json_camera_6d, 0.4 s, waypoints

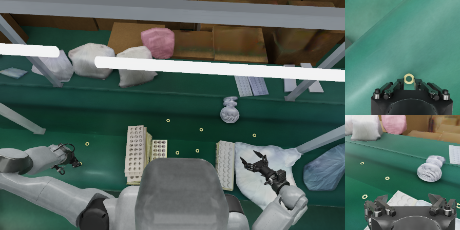R 421 221 1069, -33 -43 84, 92 -35 18, 89. L -602 317 1231, -1 44 90, -73 -62 29, 22. Camera 1280, 1 -43 -90
{"right": {"position": [0.421, 0.221, 1.069], "rotation": [-0.216, -0.832, -0.511, 0.919, -0.350, 0.182], "gripper": 0.089}, "left": {"position": [-0.602, 0.317, 1.231], "rotation": [-0.680, 0.656, -0.328, -0.733, -0.616, 0.288], "gripper": 0.022}}

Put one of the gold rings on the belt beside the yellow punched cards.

{"right": {"position": [0.421, 0.221, 1.069], "rotation": [-0.216, -0.832, -0.511, 0.919, -0.350, 0.182], "gripper": 0.089}, "left": {"position": [-0.590, 0.283, 1.224], "rotation": [-0.747, 0.596, -0.296, -0.665, -0.677, 0.316], "gripper": 0.015}}
